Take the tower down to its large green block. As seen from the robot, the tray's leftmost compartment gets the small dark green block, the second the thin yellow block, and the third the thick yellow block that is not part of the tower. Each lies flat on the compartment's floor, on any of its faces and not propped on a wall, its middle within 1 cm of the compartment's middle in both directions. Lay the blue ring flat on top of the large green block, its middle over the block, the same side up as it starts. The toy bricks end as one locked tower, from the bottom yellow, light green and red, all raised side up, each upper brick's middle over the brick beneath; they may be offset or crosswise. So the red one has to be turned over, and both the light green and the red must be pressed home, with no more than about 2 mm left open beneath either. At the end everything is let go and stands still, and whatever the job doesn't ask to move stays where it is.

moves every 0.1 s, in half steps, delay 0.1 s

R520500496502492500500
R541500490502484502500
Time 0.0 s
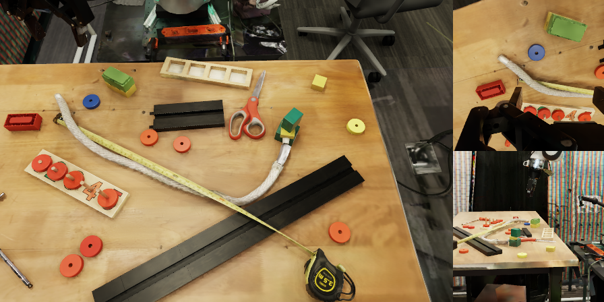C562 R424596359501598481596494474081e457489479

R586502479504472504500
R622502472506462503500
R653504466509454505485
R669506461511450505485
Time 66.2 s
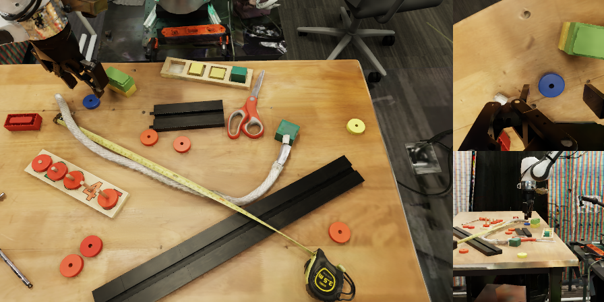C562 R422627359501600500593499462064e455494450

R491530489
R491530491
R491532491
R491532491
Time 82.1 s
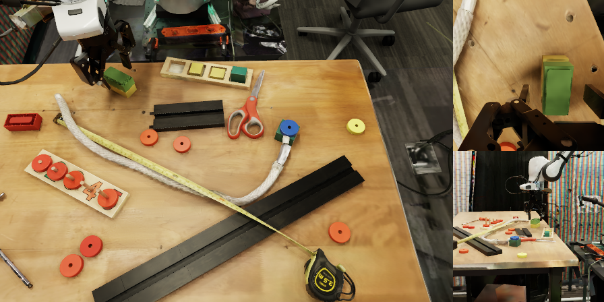C562 R437626367500600499552501585064e457491461

hold
R500500502502502500460
R500500502502502500460
R500500502502502500460
R500500502502502500460
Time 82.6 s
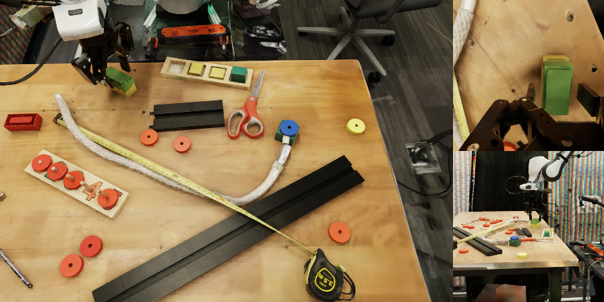C562 R437626367500600499552501585047e457491461

R500500502502502500460
R500500502502502500468
R500500502500502500469
R500500502500502500469
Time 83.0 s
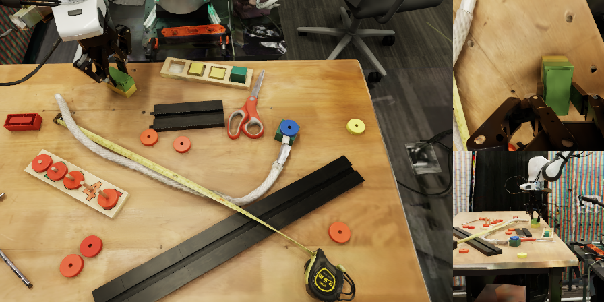C562 R437626368500600499552501585032e457491461

R500500502500502500469
hold
hold
hold
hold
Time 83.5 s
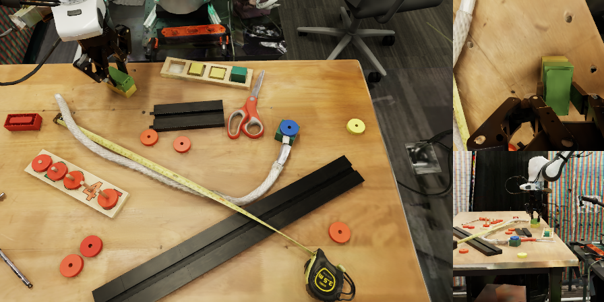C562 R436626368500600500553500585032e457491461

R500502502
R498506502
R498506502
R496506504
R494506505
R494506505
R494506505
R496506504
R498504504
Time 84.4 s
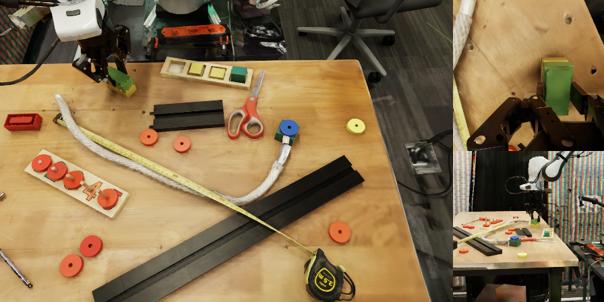C562 R436626368500600500553500585032e457491461

R498504504
R498504504
R498504504
R498504504
R498504504
R498504504
R498504504
R501508508
R501514510
R502520516
R504526520
R502524518
R502526518
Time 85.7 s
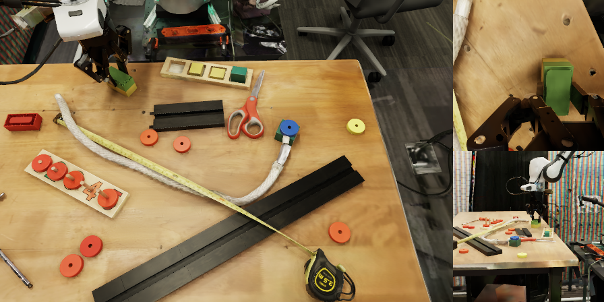C562 R436627369500600499553501585032e457491461

R502532522
R502534522
R505540526
R505546530
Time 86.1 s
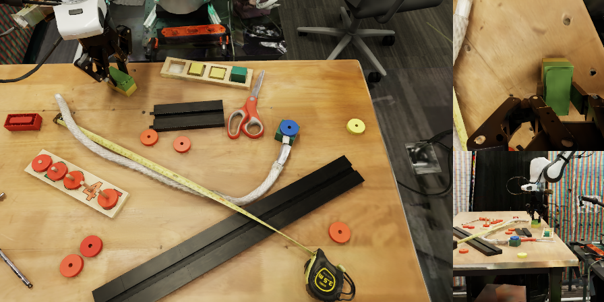C562 R436627369500600498554502584032e457491462

R505548530
R505554534
R500500500500500500490
hold
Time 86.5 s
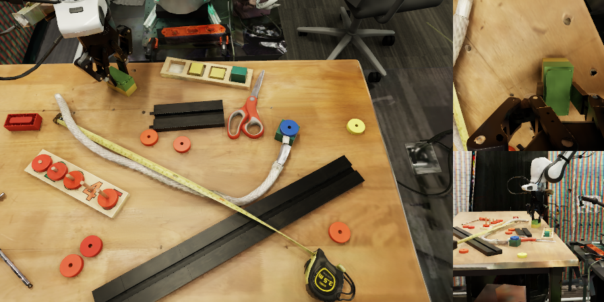C562 R436628369500600496554503584032e456490462

hold
hold
R500500500500500500525
R500500500500500500524
R500500500500500500525
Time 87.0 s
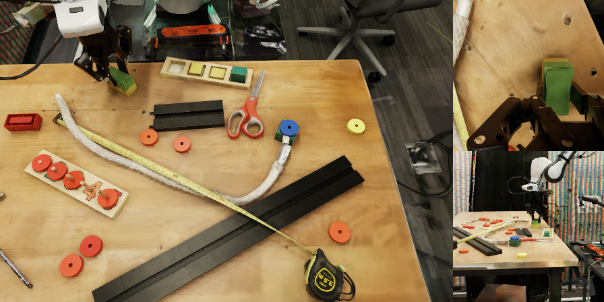C562 R436628369500600496554503584036e456490462

R500498496500500500516
R497494492498500500508
R497492492
R497492492
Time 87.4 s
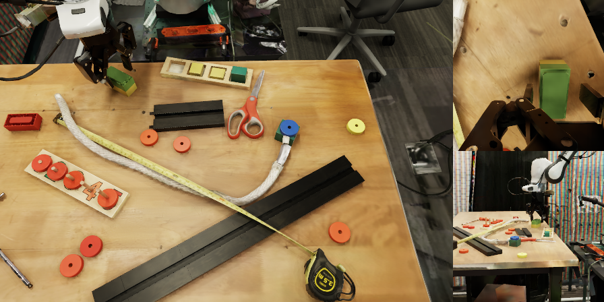C562 R436628370500600497554502584056e456490462

R499492492
R499494492
R501496494
R502498498
hold
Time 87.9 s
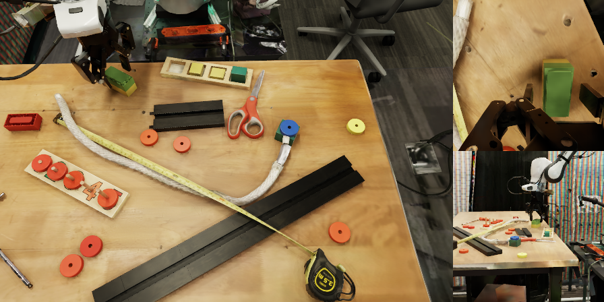C562 R436628369500600496554503584056e456490462

R502478502
R502456502
R483436492505488512500
R462424486510478523500
R414428460516464539510
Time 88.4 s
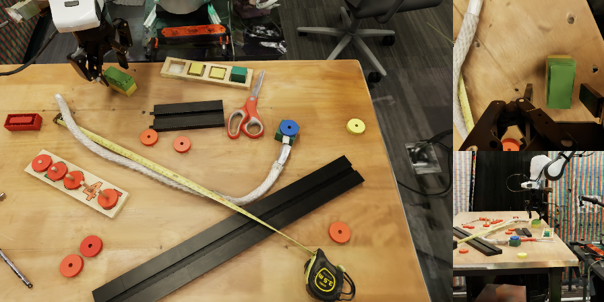C562 R436624367499600495553504585056e456490464

R375438438519458550510
R345462419522454556507
R328486405524452560500
R329512403526452558500
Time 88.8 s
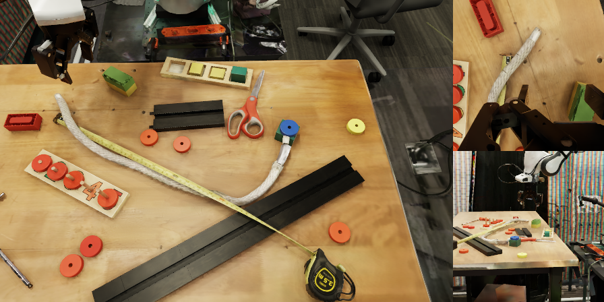C562 R419612358475597497529510595066e456491461

R336528404528454557500
R365542419525460550500
R391550433519464544500
R427552453513476529500
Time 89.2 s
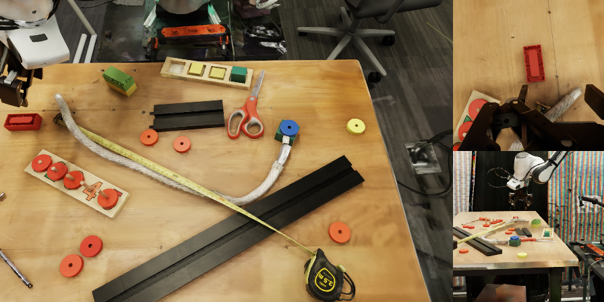C562 R397615347451587499505504600066e455495446

R449550469506486518500
R468532479501494510500
R478516484499498508500
R483504488497500506500
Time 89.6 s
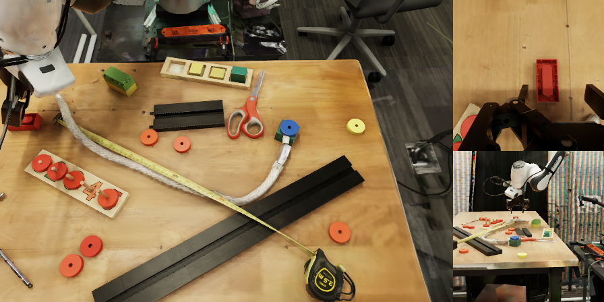C562 R391621344445584499497499600066e454499437

R487498489497500506500
R487498491497502506500
R487500493497502506500
R491502495
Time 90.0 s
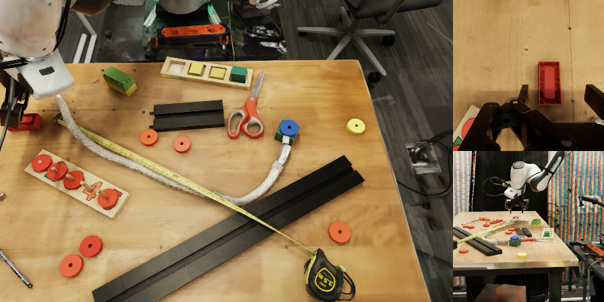C562 R390622343444583499496499600066e454500437

R496502496
R500502496
hold
hold
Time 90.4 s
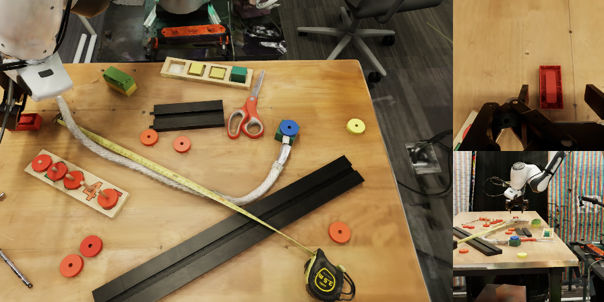C562 R389622343443582498497500600066e454500436

hold
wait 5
R496512500
R490522499
R490522499
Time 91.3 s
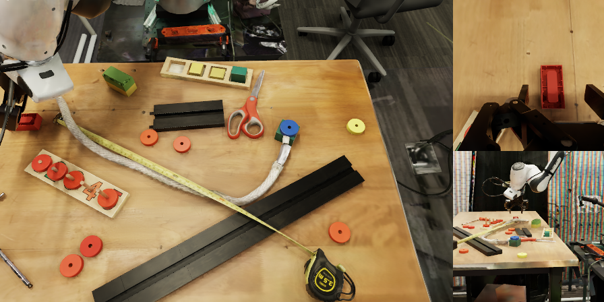C562 R389622342442582498497500600066e454501435

R488528497
R489528495
R489526495
R491520495
